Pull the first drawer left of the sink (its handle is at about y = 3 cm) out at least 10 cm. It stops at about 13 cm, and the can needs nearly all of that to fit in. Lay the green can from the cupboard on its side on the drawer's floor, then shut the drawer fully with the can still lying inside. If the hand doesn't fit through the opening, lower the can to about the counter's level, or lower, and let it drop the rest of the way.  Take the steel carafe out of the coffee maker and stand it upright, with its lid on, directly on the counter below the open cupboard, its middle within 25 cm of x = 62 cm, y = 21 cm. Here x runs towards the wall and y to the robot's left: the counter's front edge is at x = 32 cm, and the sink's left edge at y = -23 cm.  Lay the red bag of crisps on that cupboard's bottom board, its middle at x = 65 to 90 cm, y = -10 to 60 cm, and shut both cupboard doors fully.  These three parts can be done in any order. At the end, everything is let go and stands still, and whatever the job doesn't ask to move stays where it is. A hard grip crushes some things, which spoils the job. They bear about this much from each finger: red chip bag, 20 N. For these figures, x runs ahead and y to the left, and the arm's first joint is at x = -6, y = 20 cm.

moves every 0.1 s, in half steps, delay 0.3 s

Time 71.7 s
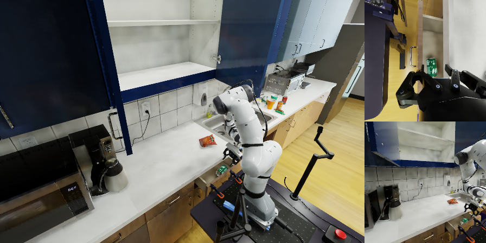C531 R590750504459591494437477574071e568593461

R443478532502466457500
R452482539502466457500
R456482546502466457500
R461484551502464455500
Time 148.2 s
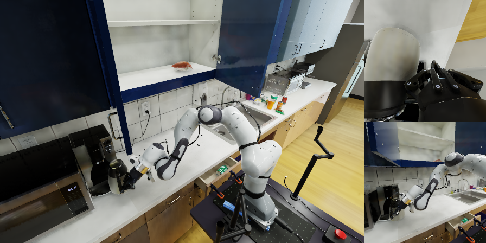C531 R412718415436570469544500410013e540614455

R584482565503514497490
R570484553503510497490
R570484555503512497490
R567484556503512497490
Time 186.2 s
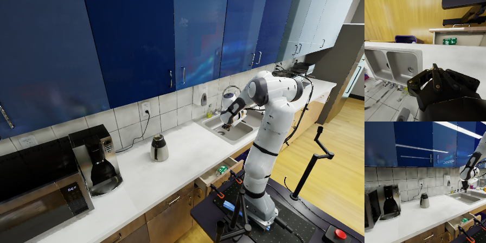C531 R594694535518595524426529439000e600566425

R556556462482514512500
R555560457482514514500
R561566451479516515500
R554556461482514512500
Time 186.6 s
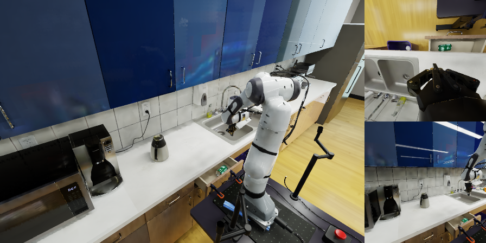C531 R600701529511598514423518438000e598567427

R555558459480514511500
R550560456480514513500
R552568448477516514500
R541558457480514513500
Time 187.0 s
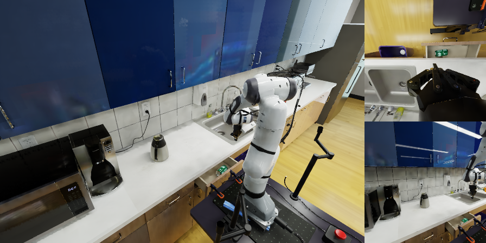C531 R608709522504600506421507439000e596568431

R538566461479514515500
R534574466479516517500
R538584467478518521500
R531572478481516517500
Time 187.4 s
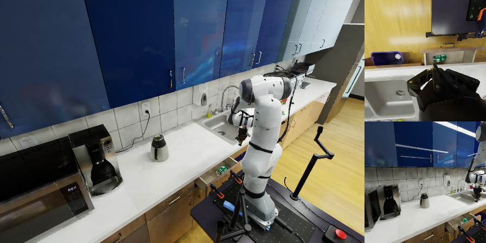C531 R615716516498600498419498441000e593570436

R527580485482518520500
R520588489483520522500
R517600490484522527500
R514588496485520523500
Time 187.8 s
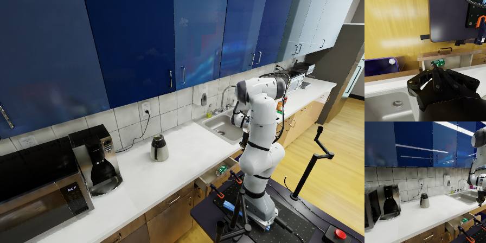C531 R621725510490599491418487445000e592574445

R510594501487520523500
R502600507488522528500
R497610510489524530500
R497596510491522526500
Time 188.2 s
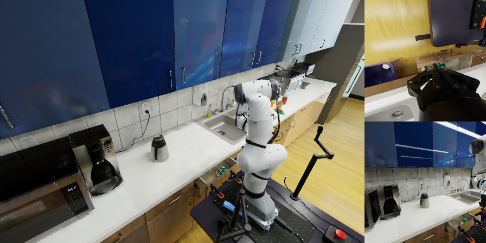C531 R625736507480597487416476451000e594581456

R497602510492522529500
R494606513491524531500
R492612514493526533500
R490598514492524529500
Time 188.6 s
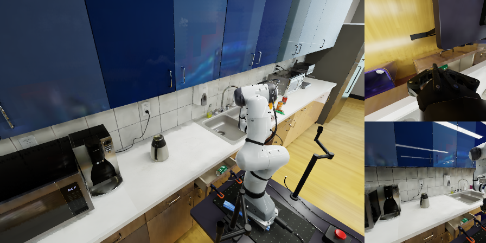C531 R627747506470594485416467457000e599590466

R490602512494524529500
R488606513493526531500
R486610515493526533500
R486598515493524531500
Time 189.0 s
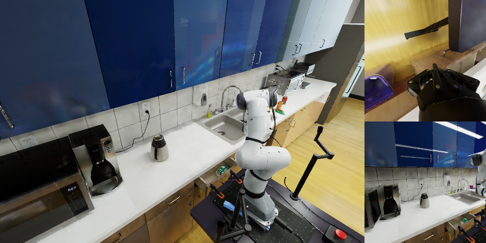C531 R629759506460590485418457463000e606600474

R486592515494524529500
R481582516496522528500e549598526
R477574514497522526500e544590521
R477566514495520524500
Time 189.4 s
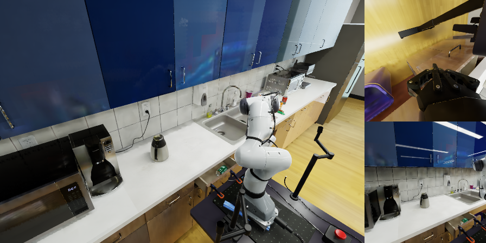C531 R631770507450585486420448470000e614612479

R476558512496518522500
R474550511497518520500
R474544511497518520500
R472540511497518520500
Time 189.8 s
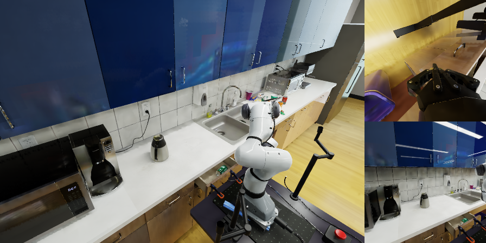C531 R632778507444582487423442474000e619621482

R473538509497518520500
R473538509497518518500
R473534507497518518500
R471528508498516516500
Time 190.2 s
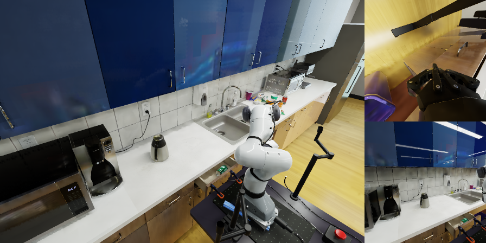C531 R632782508441579487424439475000e621626482

R469522508498516514500
R469518508496516513500
R467516505496516513500
R467516505496516513500
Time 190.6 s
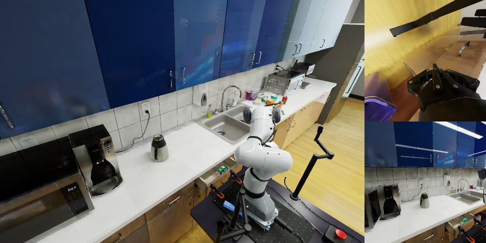C531 R633785508439578488425438476000e623629482

R475516501497512512500
R485514500496510507500
R495506503497506503500
hold
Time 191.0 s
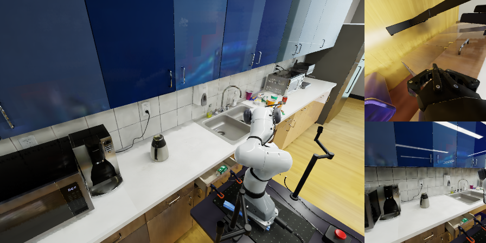C531 R630786508436576490427435479000e624631482

R501496504
R499494502
R499496498
R499496496
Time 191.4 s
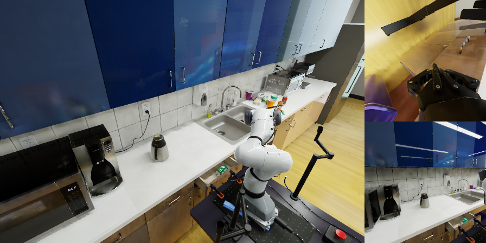C531 R629787509433574491428433482000e625633482

R499496496
R499496496
R499496496
R499496496
R499496496
R499496496
R499496496
R499496496
R501496498
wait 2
